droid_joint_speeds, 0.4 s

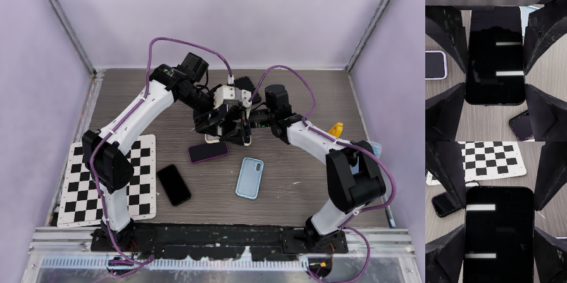R joints 22 93 58 8 -65 -25, 313 -17 190, 1 98 -19, 100 -1 -2, 75. L joints -34 110 112 -67 34 47, 315 5 222, -3 -67 -74, -100 0 3, 71. Camera -175 -8 956, 50 3 -87, 1 -100 -2

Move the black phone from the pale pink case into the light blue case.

[-0.14, -0.03, -0.09, -0.10, -0.14, -0.19, 0.61, 0.10, -0.03, 0.14, -0.24, 0.05, 0.13, 0.38]
